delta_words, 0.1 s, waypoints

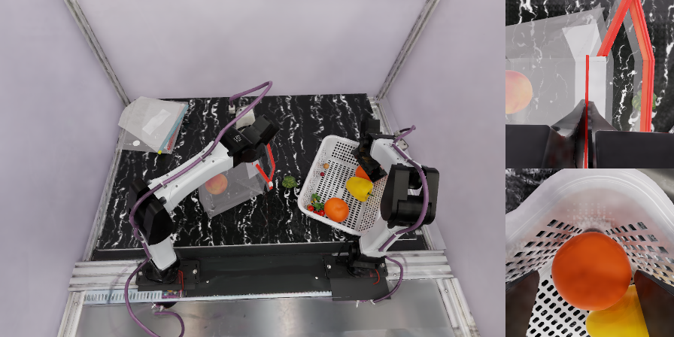R 432 887 527, 53 82 23, 39 0 -92, 88. L -11 737 503, -5 71 71, 97 -12 19, 1. Camera 954, 0 86 51, 100 0 0

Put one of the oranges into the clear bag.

R left 1 down 20 tipnear 2 tipleft 1 close 1 L down 1 tipaway 0 close 1
